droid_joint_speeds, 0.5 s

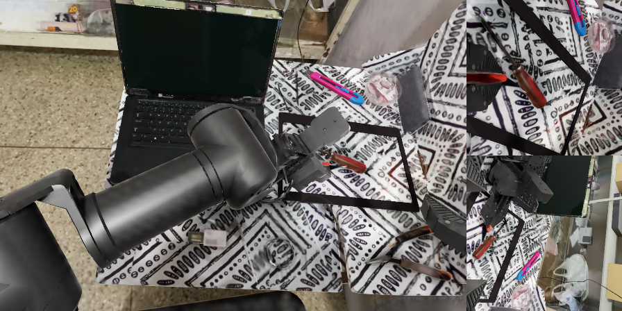R joints 68 -8 -48 -160 -35 35 27, 267 -337 305, 79 22 -57, 26 -96 -1, 108. L joints -42 1 -72 -73 34 45 -3, 390 -262 91, 24 -62 -75, -93 -37 1, 12. Camera 156 29 685, 41 -15 -90, -12 -99 11

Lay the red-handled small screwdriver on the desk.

[0.00, 0.00, 0.00, 0.00, 0.00, 0.00, 0.00, 0.00, -0.08, 0.00, -0.15, 0.10, 0.15, -0.13, 0.06, 1.00]
